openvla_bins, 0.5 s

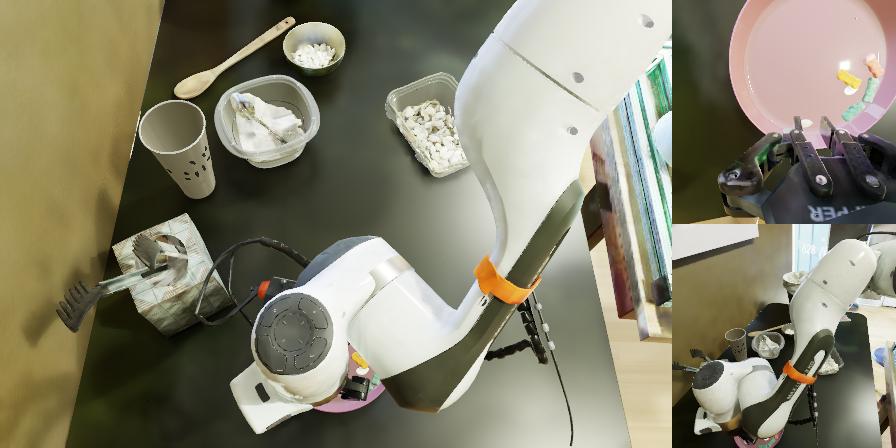R -21 232 764, 4 40 91, 97 19 -13, 29. Camera 817, 0 -45 -89

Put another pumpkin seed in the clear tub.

128 132 136 128 129 129 82
